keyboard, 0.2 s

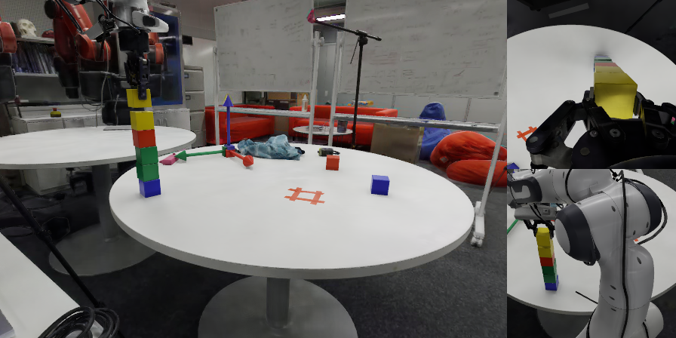R -319 32 818, -1 100 -3, -64 2 77, 50. Camera 324, 0 28 96, 100 -1 0

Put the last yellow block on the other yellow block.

> f4 x40
